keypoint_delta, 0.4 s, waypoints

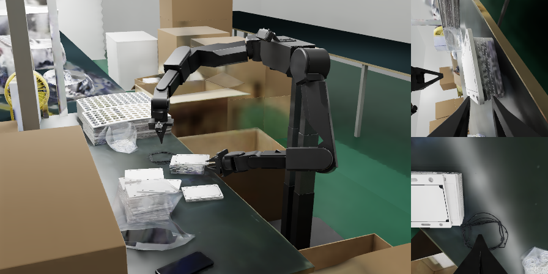R -187 715 1909, 0 100 -1, -100 0 3, 0. L 15 790 1832, -76 31 57, 25 95 -18, 28. Camera 836, 0 34 94, 100 0 0

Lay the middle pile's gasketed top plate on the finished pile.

L492500506504506499500498501
